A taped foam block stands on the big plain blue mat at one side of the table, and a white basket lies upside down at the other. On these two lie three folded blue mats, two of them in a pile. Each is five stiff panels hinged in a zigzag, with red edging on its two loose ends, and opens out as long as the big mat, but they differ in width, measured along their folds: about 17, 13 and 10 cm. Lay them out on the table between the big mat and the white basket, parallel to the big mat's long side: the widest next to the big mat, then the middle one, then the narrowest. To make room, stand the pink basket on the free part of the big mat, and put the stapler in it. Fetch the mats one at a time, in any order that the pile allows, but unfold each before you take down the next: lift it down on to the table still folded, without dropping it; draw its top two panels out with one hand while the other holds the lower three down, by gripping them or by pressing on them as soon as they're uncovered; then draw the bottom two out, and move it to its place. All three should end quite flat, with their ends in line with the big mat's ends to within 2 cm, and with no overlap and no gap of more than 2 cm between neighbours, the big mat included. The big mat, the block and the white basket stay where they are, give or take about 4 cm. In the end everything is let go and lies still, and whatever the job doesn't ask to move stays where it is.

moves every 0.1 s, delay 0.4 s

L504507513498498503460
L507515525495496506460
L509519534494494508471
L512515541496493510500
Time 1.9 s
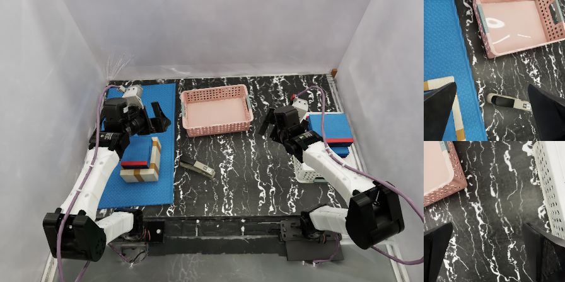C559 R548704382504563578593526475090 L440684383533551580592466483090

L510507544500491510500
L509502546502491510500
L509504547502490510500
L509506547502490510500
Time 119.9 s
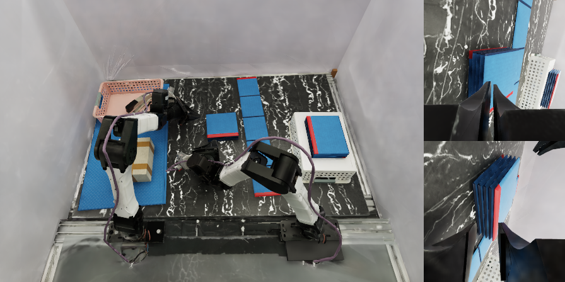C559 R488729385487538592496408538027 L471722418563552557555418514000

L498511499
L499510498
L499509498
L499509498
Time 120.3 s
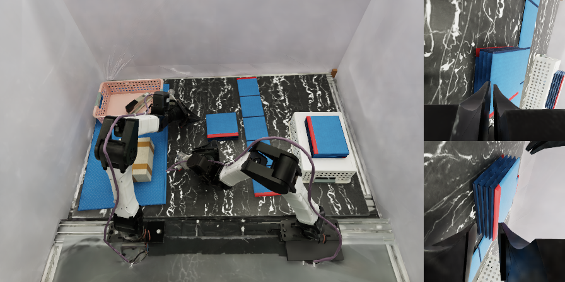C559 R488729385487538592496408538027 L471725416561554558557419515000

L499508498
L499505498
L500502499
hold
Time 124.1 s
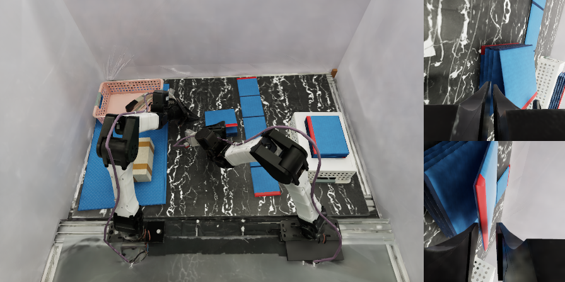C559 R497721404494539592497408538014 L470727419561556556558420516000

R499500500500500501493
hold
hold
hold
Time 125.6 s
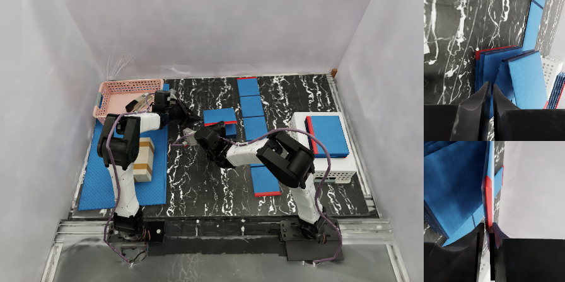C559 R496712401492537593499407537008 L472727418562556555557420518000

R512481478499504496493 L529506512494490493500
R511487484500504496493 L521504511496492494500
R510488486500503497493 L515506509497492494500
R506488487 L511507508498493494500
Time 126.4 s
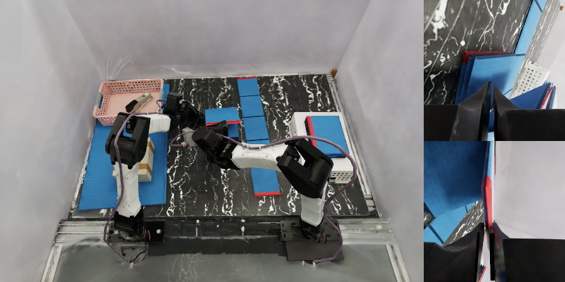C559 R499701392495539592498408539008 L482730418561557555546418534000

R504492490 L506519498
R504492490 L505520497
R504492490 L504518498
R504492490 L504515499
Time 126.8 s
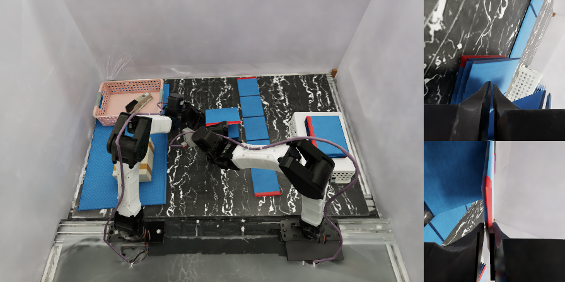C559 R499701391495539592498408539008 L484730419561556557542417536000

R505493492 L503512501
R506496495 L503511501
R507500499501503499493 L503511500
R507503500501503499493 L502512500
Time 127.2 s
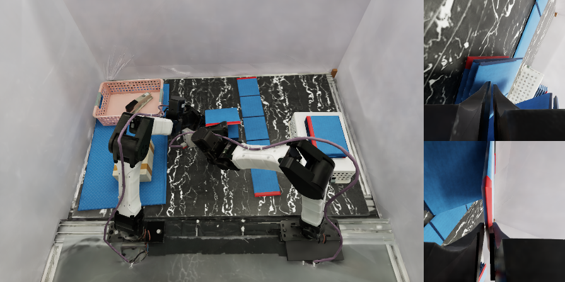C559 R498700390495539592498408539008 L484733418561556556542417537000

R506503500 L502511500
R505504500 L500508500
R503504500 L499508499
R502504500 L498508498
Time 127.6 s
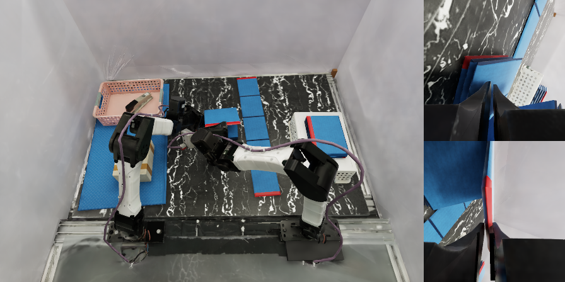C559 R499698389495538592498408538008 L485733418561555557541416537000

R502503500 L497507497
R502503500 L497507497
R501503500 L497507497
R501503500 L497507497
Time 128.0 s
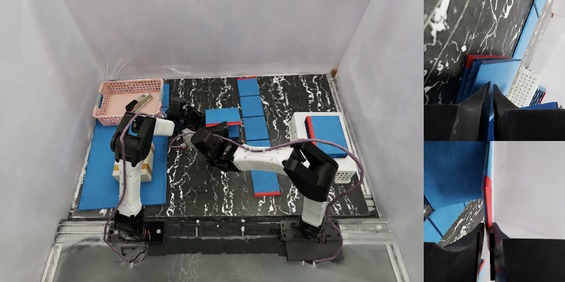C559 R499698389496537593499407537008 L486733418562554558540416536000

R501503500 L497507497
R501503500 L497507497
R501503500 L498507497
R501503500 L498507497
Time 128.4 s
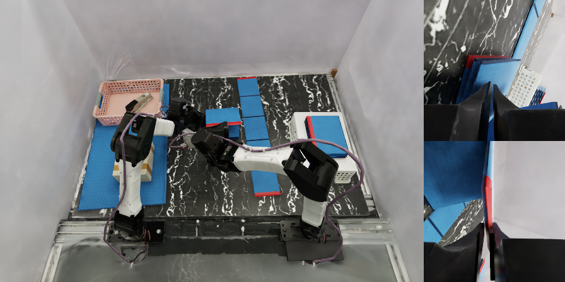C559 R499698389496537593499407537008 L486733418562553558540416536000

R501502500 L498507497
R501502500 L498507497
R501502500 L498506497
R501502500 L498506497
R500502500 L498506497
R500502500 L498507497
R500502500 L498506497
R500502500 L498506497
R501495487 L498506497
R502488474 L498506497
R504482463 L498506497
R506483454 L498506497
R506488451 L498506497
R506492451498500499493 L498506497
R505496465 L498506498
R505503465 L498505498
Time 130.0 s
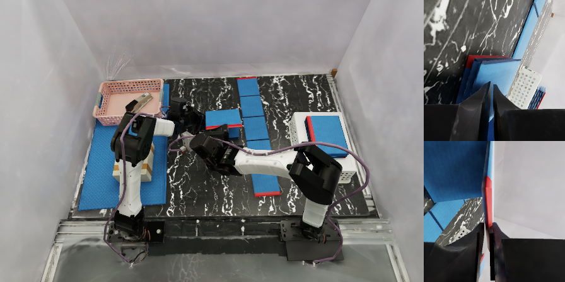C559 R500694381497536593498407536008 L486733418562554558540416536000

R505507463 L498506498
R506511456 L498505498
R506510466 L498505498
R506516468497500500493 L498505498
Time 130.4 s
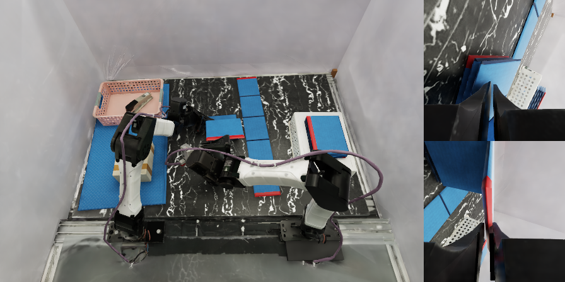C559 R500692368497536593498407536007 L486733418562554558540416536000

R505521468497500500493 L498505498
R505527463497500499493 L498505498
R504524471 L498505498
R503529474 L498505498
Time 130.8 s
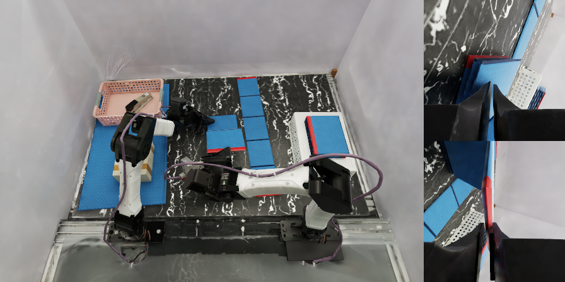C559 R501694357497536593498407536007 L486733418562554558540416536000

R503533477 L498505498
R503537476 L498505498
R503533481 L498505498
R502530486 L498505498
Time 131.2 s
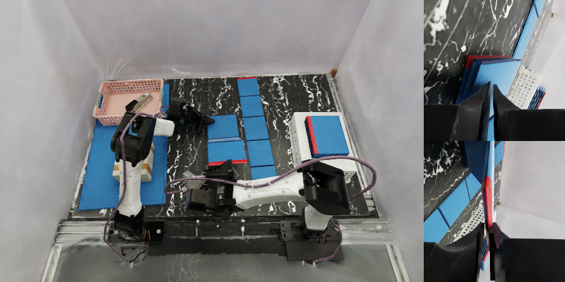C559 R502700348496537593498407537007 L486733418562554558540416536000

R501526491 L498505498
R500524493 L498505498
R500522495 L498505498
R500518496 L498505498
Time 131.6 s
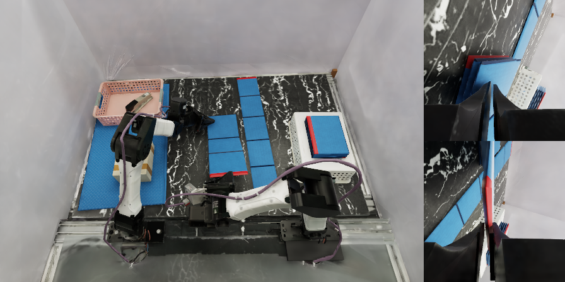C559 R503709342496536593498407536007 L486733418562554558540416536000

R499516496 L498505498
R499514497 L498505498
R499515497 L498505498
R499515497 L498505498
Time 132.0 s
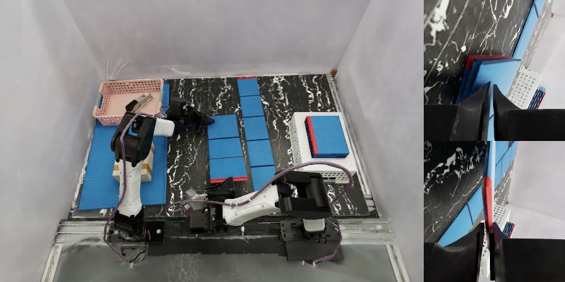C559 R503715340496537593498407536007 L486733418562554558540416536000

R499513497 L498505498
R499510498 L498505498
R500507498 L498505498
R500505499 L498505498
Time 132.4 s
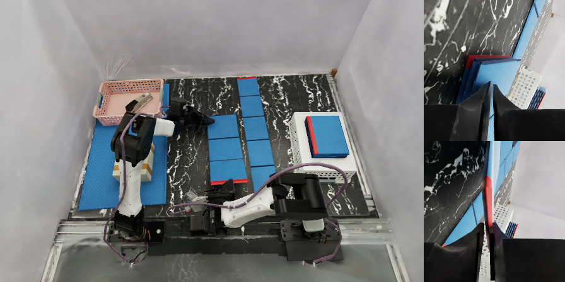C559 R503718339496537593498407536008 L486733418562554558540416536000

R500505499 L498505498
R500505499 L498505498
R500505499 L498505498
R500504499 L498505498
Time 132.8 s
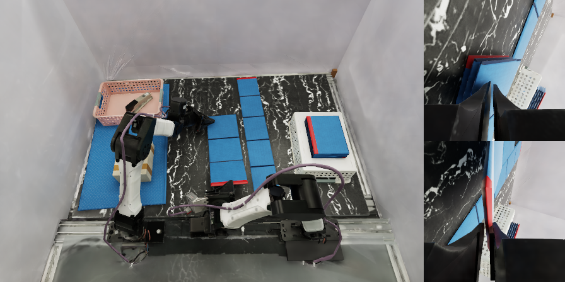C559 R503719339496537593498407537008 L486733418562554558540416536000

R500503499 L498505498
R500502499 L498505498
L498505498
L498505498
L496490497
L494475497
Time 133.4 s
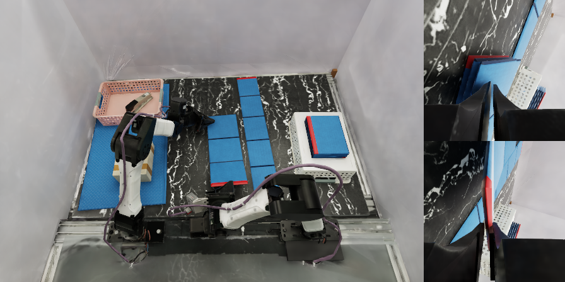C559 R503720339497537593498407537008 L486733418562554558540416536000

L492461496
L494461496
L487455492503501499500
R499498501 L481447490508501496500
R499498501 L474439486511501494500
R499498501 L480437492513502492500
R499487505 L490436490516503490500
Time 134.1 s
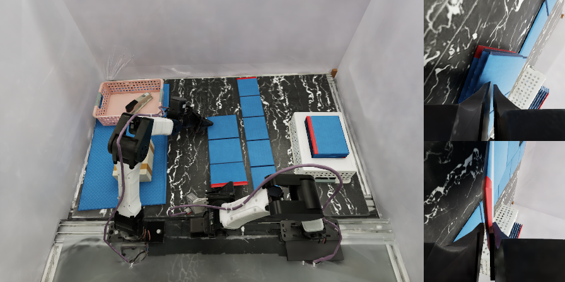C559 R503721338497539592498408539008 L484734414558562553544422544000

R500477509 L499438483519505489500
R500467513 L501442472519505489500
R499467513 L505441486520505489500
R499462514 L511441491522503488500
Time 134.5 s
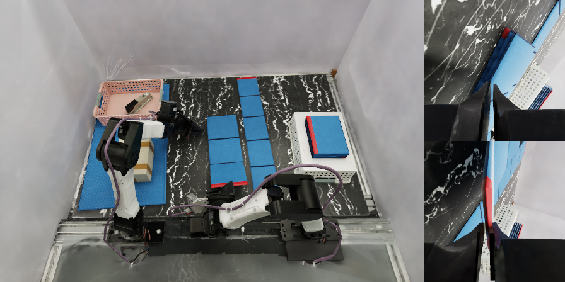C559 R503721338497539592498408539008 L473731406555565552543425549000

R497461514 L515446492523501488500
R497458515 L516455479521500489500
R496463513 L517453490520499489500
R495472508 L524455499521498490500
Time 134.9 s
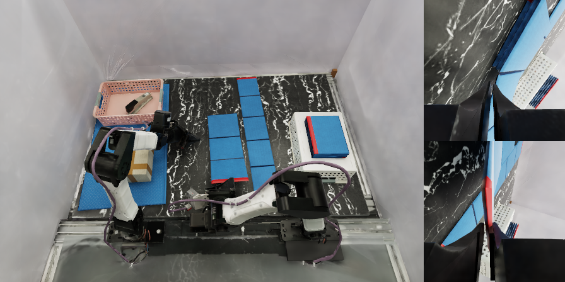C559 R504715341497539592498408539008 L471730393556565551543424549000

R495481504 L529461506521496490500
R495486502 L533471500519494491500
R495487502 L529467505518495490500
R495487502 L532467521517494490500
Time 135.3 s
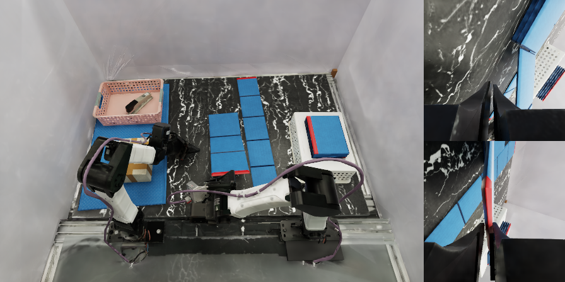C559 R504708345498538592498408538008 L471733381556565552543424549000

R495487502 L533468535516493489500
R495488502500500503493 L533471536515493490500
R497490502500500503493 L534471537514496489500
R498494501 L528474534512497491500
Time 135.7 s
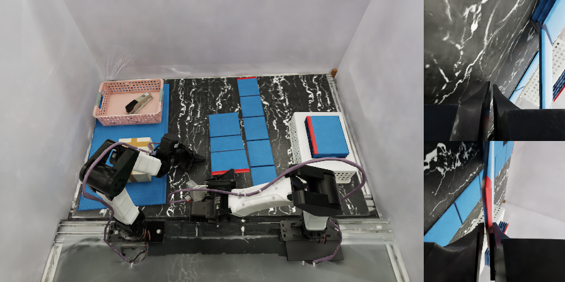C559 R504708345498538592496408538008 L477738373553565554544424548000

L523478532510498492500
L519480527509499493500
R499502499 L516483522508499494500
R499502499 L513486518507500495500
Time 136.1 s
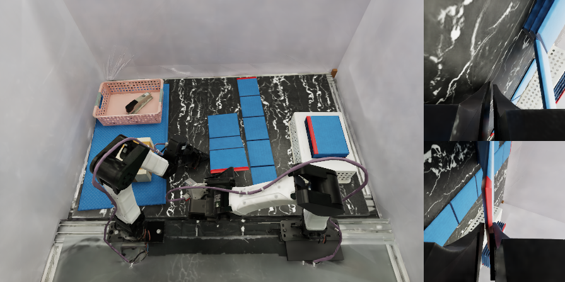C559 R503704345497538592497408538008 L483740378551563559541422548000

R499502499 L512489516506500496500
R499502500 L510492514505501497500
R499502500 L509495513504501497500
R499502500 L508496511503501498500
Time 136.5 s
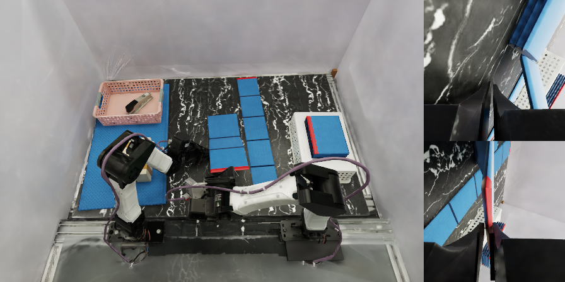C559 R503704345497538592497408538008 L485740383552559561538420546000

R499502500 L506496509
R499502500 L505496507
L504495506
L504496506
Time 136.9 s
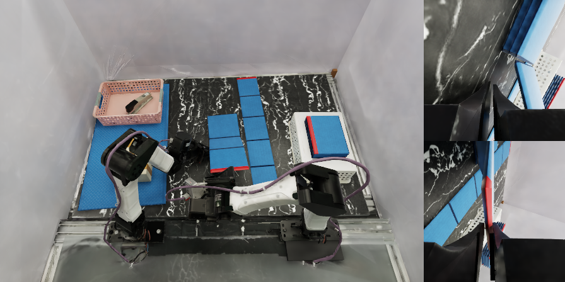C559 R503704345497538592497408538008 L487740385553557563536418543000

L504496506
L504496506
L504496506
L504496506
L504496506
L504496506
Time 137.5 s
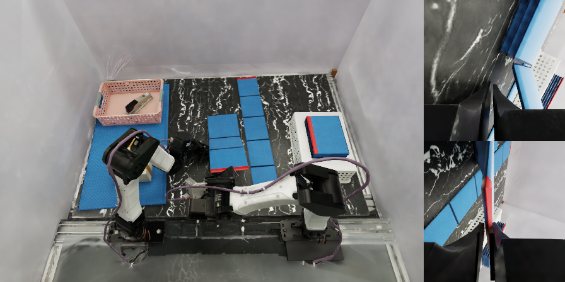C559 R503704345497538592497408538008 L487740385553556563536417543000

L504496505
L503496520
L502494535
L502494534
L499492538
L497491540
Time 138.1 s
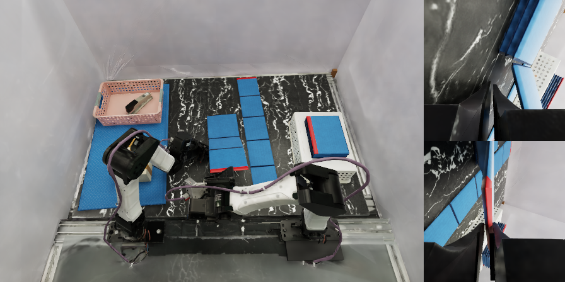C559 R503704345496538592498408538008 L487740386553556563536417543000

L497491538
R501508496 L496487543
R501516492 L495484544
R502523489 L495481553503499500500
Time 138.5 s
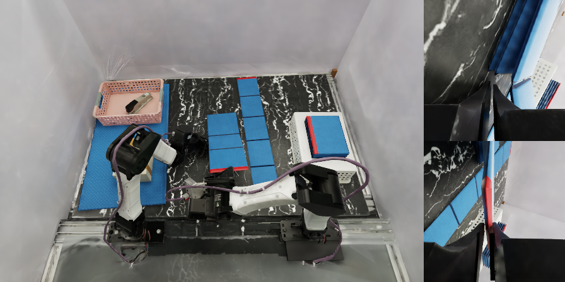C559 R503704345497538592498408538008 L488740395554557562537418543000

R503520491 L495481544504499499500
R504521489 L495479545505499499500
R504522488 L496478547505500498500
R504526487 L497475557506499498500
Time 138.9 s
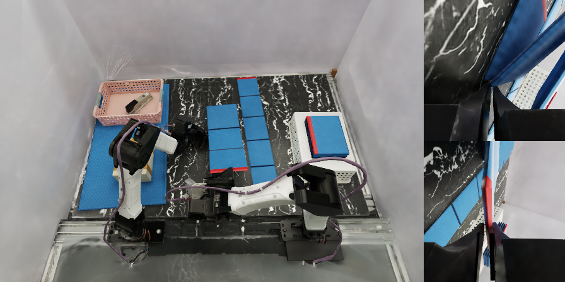C559 R503707345498539592497408538008 L487740405554559560538419545000

R505522489 L496476549507499498500
R505519491 L497477547507500497500
R505516492 L498478548508501497500
R505517492 L498478557509501496500
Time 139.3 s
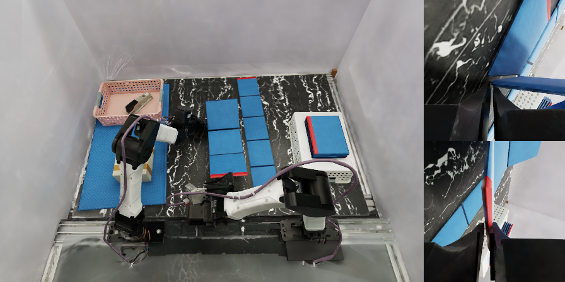C559 R503713342498539592497408539008 L486740416553560560538420547000

R506520491 L496478560511501496500
R506521491 L494478559511502497500
R506519492 L495478553512502498500
R505522491 L494471551517505500500
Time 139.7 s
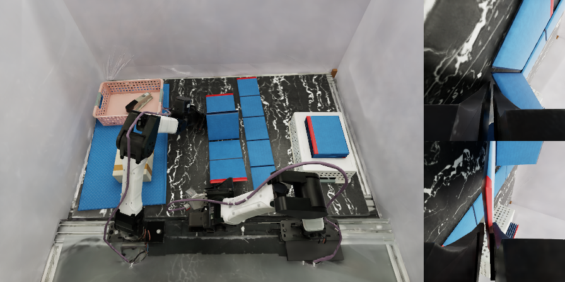C559 R502718340498539592498408539008 L485740428553560560538420546000

R505524489 L493464548521507501500
R504518490 L487451536524509504500
R504510492 L482439526525511507500
R504503495 L484437517523509506500
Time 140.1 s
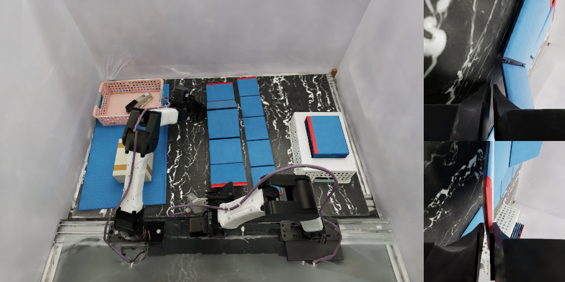C559 R503724339498539592498408539008 L483740442555556562538417541000

R504501497 L485426510521509505500
R504501497 L490426510519507502500
R505501497 L495427511518505499500
R505501497 L501428513518504496500
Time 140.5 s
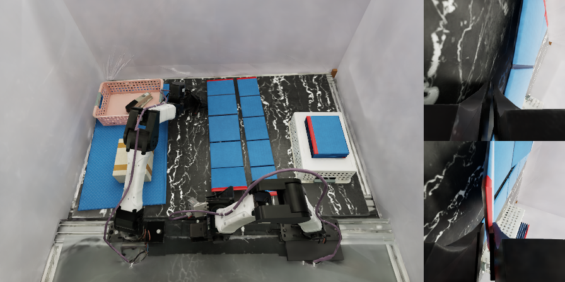C559 R503729337498539592498408539007 L479739447556554563546417530000

R504500498 L505430514518504495500
R502500499 L506430514518504494500
L506428516519503494500
L506429516518503494500
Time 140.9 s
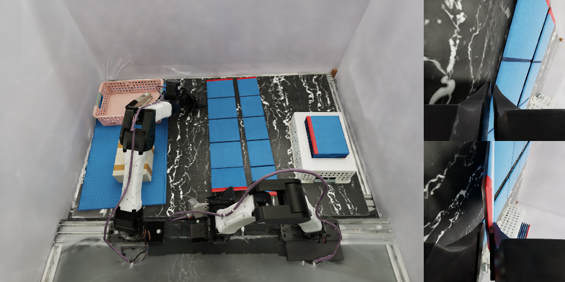C559 R503729336497538593498407538007 L475738446554557562552420528000

L500425509518505496500
L495430502516505498500
L493449499511504499500
L493467492506503500500
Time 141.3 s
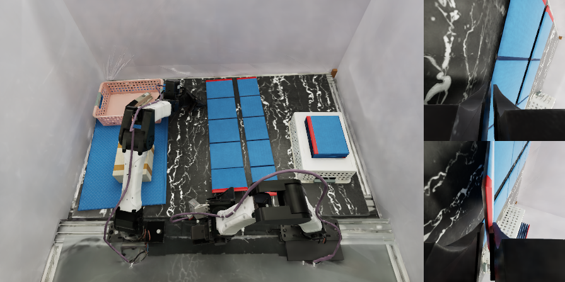C559 R504729336497537593498407537007 L476733446555554563552418525000

L496486486501503501500
L498497482498503501500
L499497483498502501500
L499493486
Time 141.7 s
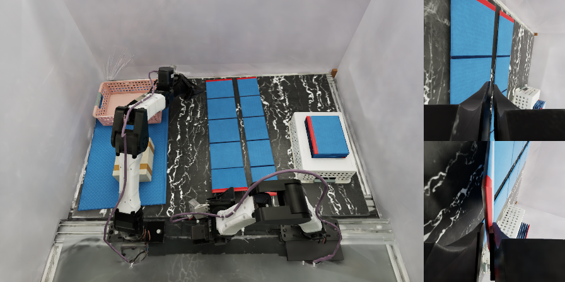C559 R504729336497537593498407537007 L474711448559542569550414509000

L499492489
L499493491
L499496491499501500500
L499498491
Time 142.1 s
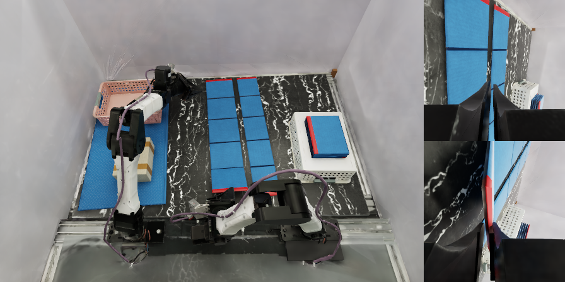C559 R504729336497537593498407537007 L473710443560544567551415509000

L499499491
L499500493
L499501495
L499502497
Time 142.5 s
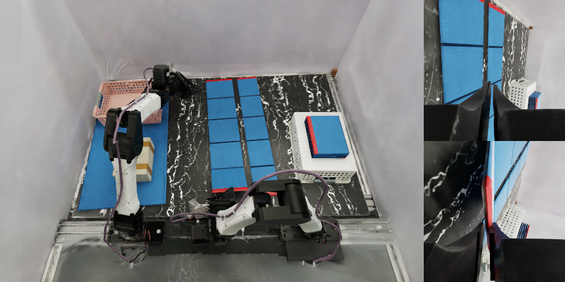C559 R504729336497538593498407537007 L473706441561543567551415508000

L499504497
L499505497
L499504497
L499503498
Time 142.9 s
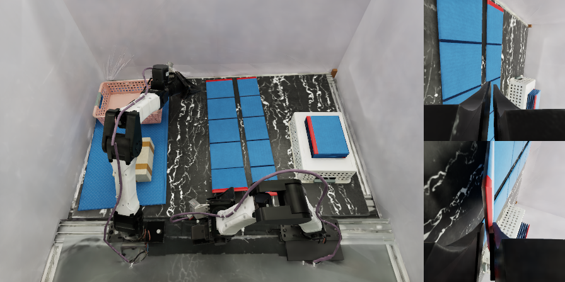C559 R504729336497538593498407538007 L473705440561543567551415508000

hold
hold
hold
hold
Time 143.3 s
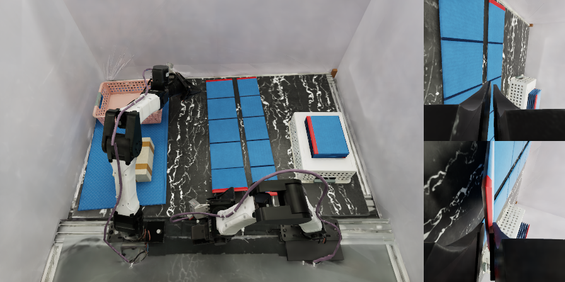C559 R504729336497538593498407538007 L473706439561544566552415509000

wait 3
R503500500
R506500500
R509500500
R510501500500499500493
R509501500
R505501500
hold
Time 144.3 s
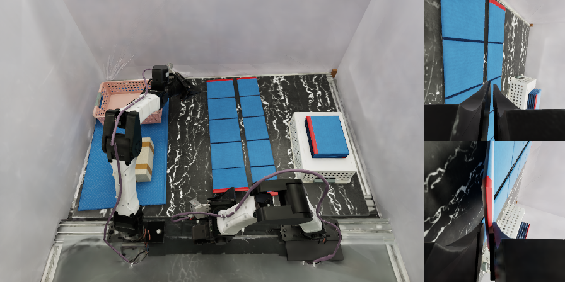C559 R505729336497538592498408538007 L473706439561544566552415509000

R496501499
R496501499
R496501499
R496501499
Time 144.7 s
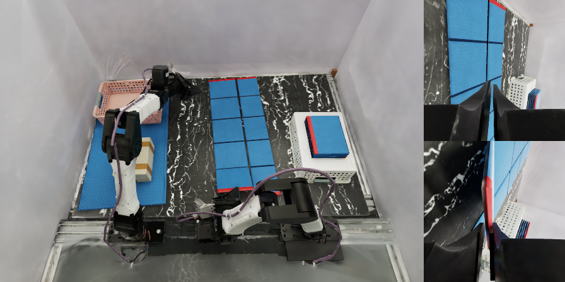C559 R509729336498538592497408538007 L473706439561544566552415509000

R496501499
R496501499
R497501500
R497501500
R497501500
R498500500
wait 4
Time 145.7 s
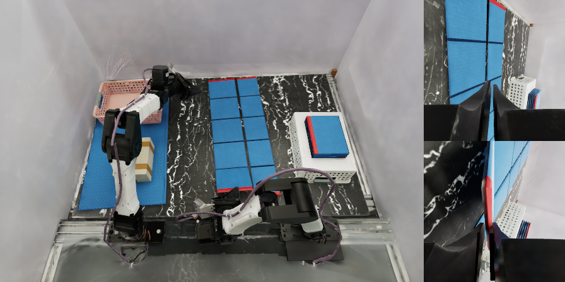C559 R508729336497538592498408538007 L473706439561544566552415509000

hold
hold
R500502500500499500521
R500503500500499500521
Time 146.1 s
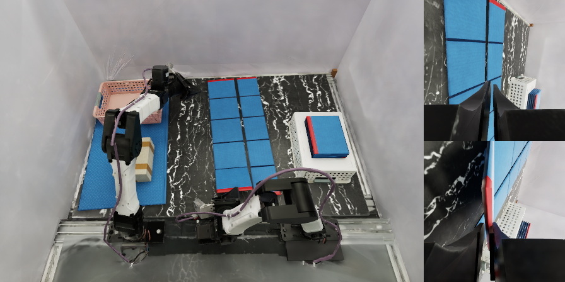C559 R508729336497538592497408538007 L473706439561544566552415509000

R500506501500500500519 L504500499506504503540
R501507504 L508500498513507506540
R502511498 L512499498519510509540
R504514491 L517494498524512511539
R506511476 L519488500528513511535
R505506464 L524485499530514511522
